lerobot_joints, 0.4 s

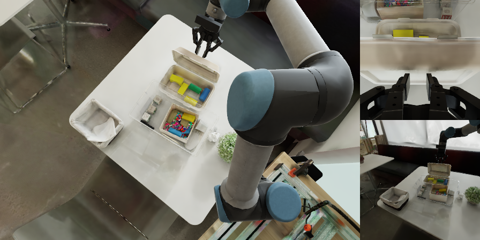R joints -217 -56 76 -83 -74 -151, 595 -191 164, -18 48 -86, 94 34 0, 24. Camera 274 197 945, 19 -16 -97, -64 -77 0
{"j1.pos": -216.7, "j2.pos": -56.3, "j3.pos": 75.6, "j4.pos": -83.0, "j5.pos": -73.9, "j6.pos": -150.6, "grip.pos": 29}

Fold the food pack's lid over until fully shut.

{"j1.pos": -207.2, "j2.pos": -70.5, "j3.pos": 100.6, "j4.pos": -112.1, "j5.pos": -82.7, "j6.pos": -137.5, "grip.pos": 29}
